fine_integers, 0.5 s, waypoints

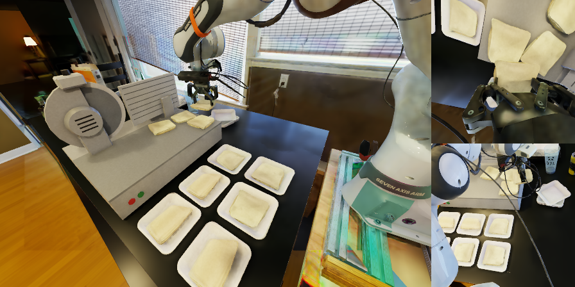R 694 -54 165, 1 -1 -100, 95 30 1, 84. Camera 198 494 473, 50 -63 -59, -80 -60 -4
69363,-5398,16528,18462,25179,-64,8388

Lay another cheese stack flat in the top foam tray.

68794,-21687,14145,13149,28556,-138,8328
